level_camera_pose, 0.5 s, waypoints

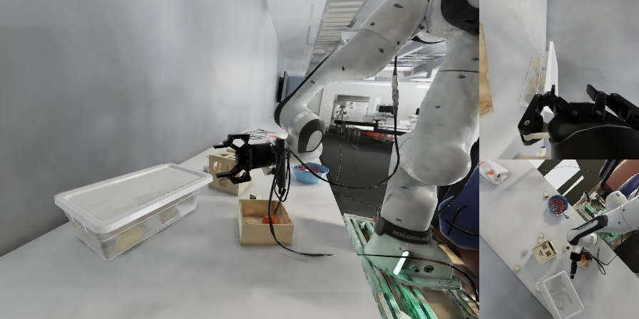R -57 172 539, -93 8 -36, -10 -99 5, 80. Camera 358, 2 29 96, 100 -6 0
R486543385407508464490401505080

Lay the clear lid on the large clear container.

R485543385407507464490401505080
